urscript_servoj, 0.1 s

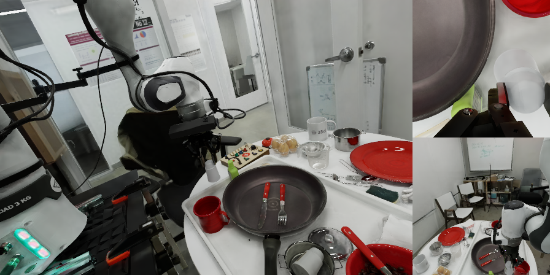R joints 19 28 -3 -145 6 172 -46, 425 115 181, 0 -1 -100, -84 54 -1, 32. Camera 244 -473 498, 30 89 -35, 87 -40 -28
servoj([0.3290, 0.4849, -0.0449, -2.5234, 0.0979, 3.0050, -0.8044])
rq_move(157)

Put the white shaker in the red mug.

servoj([0.2455, 0.4331, -0.0251, -2.6590, 0.0900, 3.0897, -0.8822])
rq_move(255)
